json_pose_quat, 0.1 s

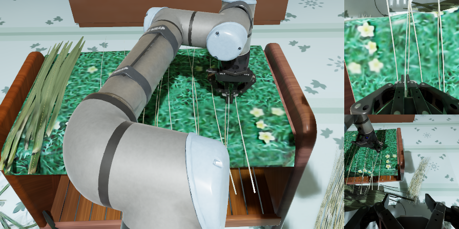R 378 -293 244, 48 1 -88, 0 -100 -1, 88. L 711 -84 18, 0 0 -100, 6 100 0, 9. Camera -15 8 662, 71 7 -70, 6 -100 -5
{"right": {"position": [0.378, -0.293, 0.244], "rotation": [0.005, -0.969, -0.001, -0.245], "gripper": 0.088}, "left": {"position": [0.711, -0.084, 0.018], "rotation": [0.001, -0.029, -1.000, -0.001], "gripper": 0.009}}

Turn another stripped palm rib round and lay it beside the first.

{"left": {"position": [0.711, -0.085, 0.015], "gripper": 0.010}}
